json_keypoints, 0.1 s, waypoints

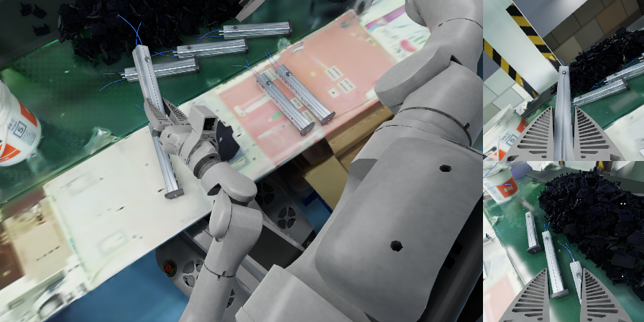R 417 -491 133, 48 43 -76, 52 -84 -15, 61. L 347 -73 177, 95 -21 -23, -31 -73 -61, 37. Base. Camera -76 102 834, 23 -28 -93, -77 -64 0
{"right": {"points": [359.0, -543.1, 224.7, 395.4, -457.1, 139.1, 437.9, -525.0, 127.2]}, "left": {"points": [233.2, -48.0, 204.2, 338.6, -93.8, 159.2, 356.1, -51.7, 194.2]}, "base": [0.0, 0.0, 0.000]}

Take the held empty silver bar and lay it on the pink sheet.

{"right": {"points": [359.0, -517.6, 252.3, 406.2, -427.8, 176.1, 441.7, -499.7, 157.8]}, "left": {"points": [243.3, -68.1, 207.4, 354.9, -100.6, 175.8, 360.8, -86.4, 188.6]}, "base": [0.0, 0.0, -0.001]}
